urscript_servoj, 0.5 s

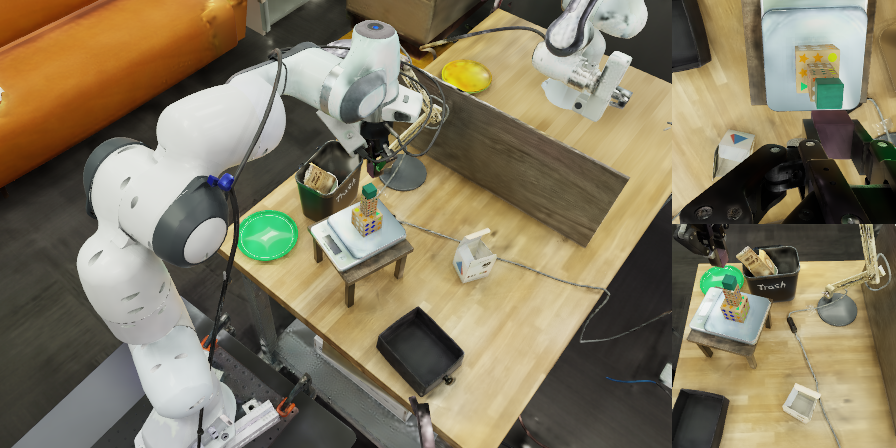R joints -23 0 21 -111 -3 113 20, 566 -32 392, 2 -4 -100, 39 92 -3, 25. Camera -133 -480 1295, 47 37 -80, 62 -78 0
servoj([-0.4041, -0.0011, 0.3589, -1.9438, -0.0455, 1.9768, 0.3496])
rq_move(182)

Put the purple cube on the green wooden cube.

servoj([-0.4160, 0.0246, 0.3724, -1.9000, -0.0129, 1.9260, 0.3049])
rq_move(254)
